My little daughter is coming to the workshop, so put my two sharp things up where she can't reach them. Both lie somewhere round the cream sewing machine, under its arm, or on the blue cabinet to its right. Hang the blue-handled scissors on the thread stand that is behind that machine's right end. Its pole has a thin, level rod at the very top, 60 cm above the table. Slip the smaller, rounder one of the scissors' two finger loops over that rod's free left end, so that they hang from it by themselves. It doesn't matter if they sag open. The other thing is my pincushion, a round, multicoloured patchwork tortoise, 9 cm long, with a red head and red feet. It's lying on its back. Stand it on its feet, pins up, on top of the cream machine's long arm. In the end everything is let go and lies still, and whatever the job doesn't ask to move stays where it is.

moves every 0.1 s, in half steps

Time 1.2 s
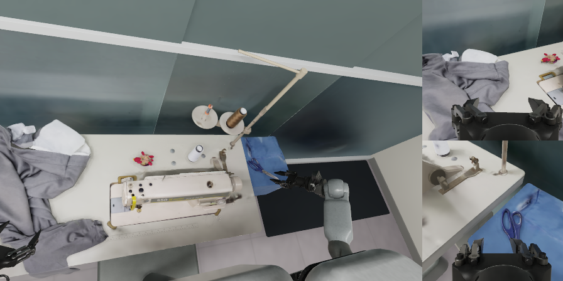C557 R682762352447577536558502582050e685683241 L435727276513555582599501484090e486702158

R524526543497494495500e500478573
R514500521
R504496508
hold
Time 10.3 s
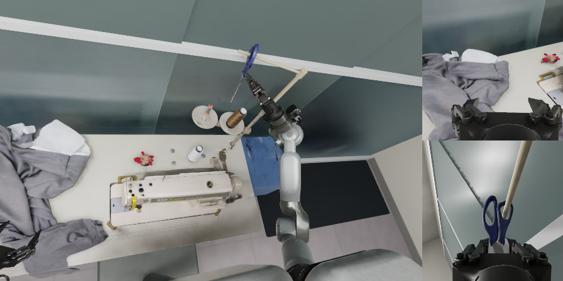C557 R575635388420453537508552585032e652700277 L435727276513555582599501484090e486702158

R548504494496510511490
R538504493497508510490e525504468
R521502494500504506490e529492480
R514510496500502500490
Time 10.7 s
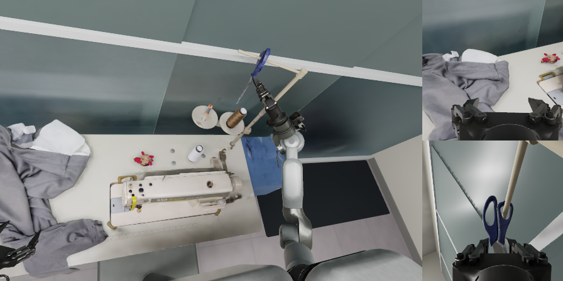C557 R582635387425448541509554584032e655701271 L435727276513555582599501484090e486702158

R516506495499502502490
R520502496499504504490
R516502495499504504490
R512502495e517496486
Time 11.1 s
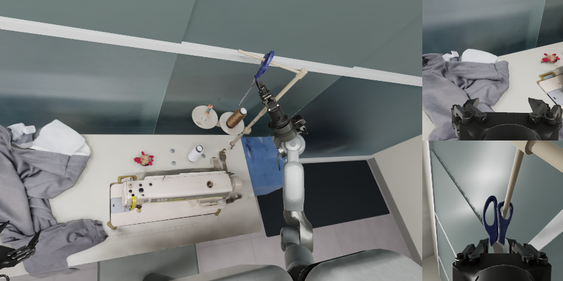C557 R585635387427447543510554583032e657702269 L435727276513555582599501484090e486702158

R509502497499502504490e518492489
R509504499
R508506496
R509504497499502502490
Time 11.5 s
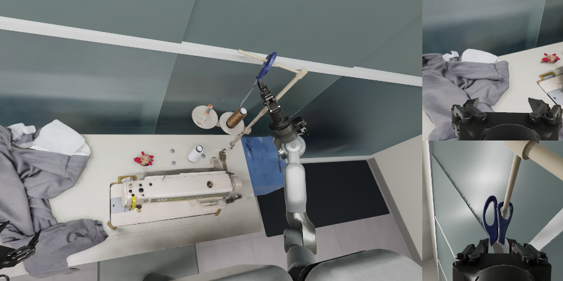C557 R587635386429446544510555583032e659701267 L435727276513555582599501484090e486702158

R508502496
hold
hold
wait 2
R500500500500500500532
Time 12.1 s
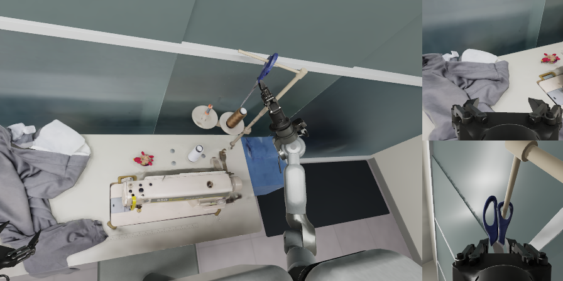C557 R588635386429446545510555583033e659701266 L435727276513555582599501484090e486702158

R500500500500500500532
R500500500500500500527
R500502500500500500510
R500506506
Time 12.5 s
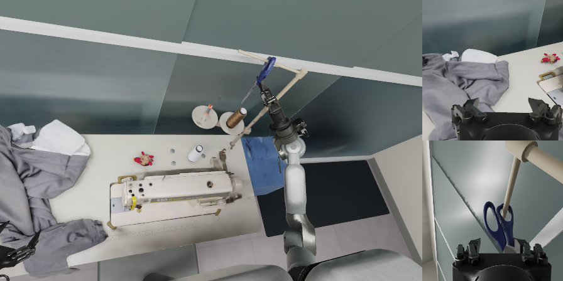C557 R588635386429445545510555583062e659701266 L435727276513555582599501484090e486702158

R501512511
R498516518
R499518523
R500518525
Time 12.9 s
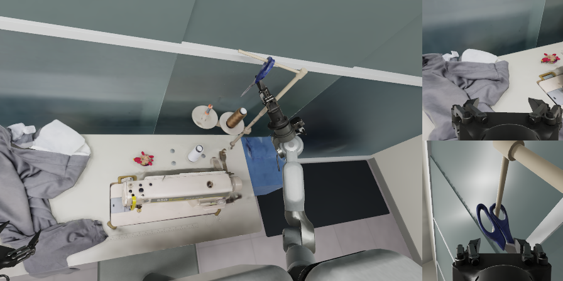C557 R588638390429445545510555583062e658701268 L435727276513555582599501484090e486702158

R500516525
R510516509
R519518493
R530526484
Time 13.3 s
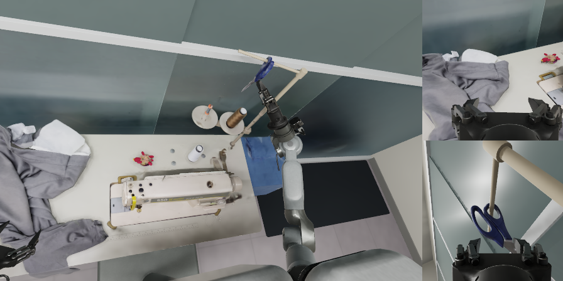C557 R590641390429445545510555583062e659701268 L435727276513555582599501484090e486702158

R538530480
R540528460
R542526440
R539526435
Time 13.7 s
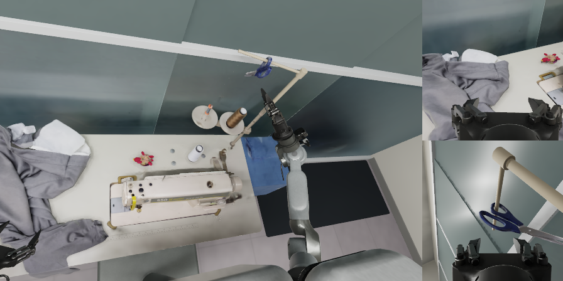C557 R598646381430445545510555583062e664701259 L435727276513555582599501484090e486702158

R536528440
R527522454
R519516466
R510508482e521486481
